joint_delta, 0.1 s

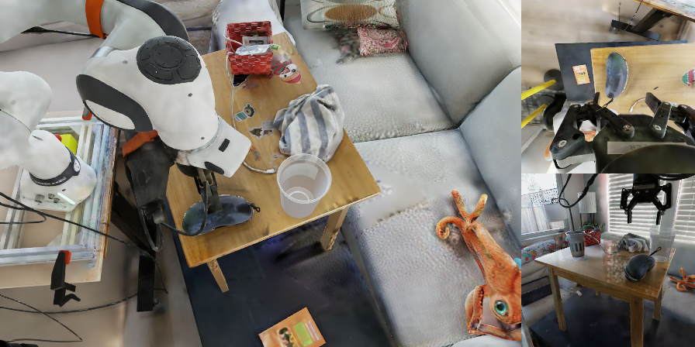R joints -23 -10 -2 -115 -1 105 -38, 458 -222 185, 0 0 -100, -24 97 0, 88. Camera 539 -530 838, 3 45 -89, 100 -8 0

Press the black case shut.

done
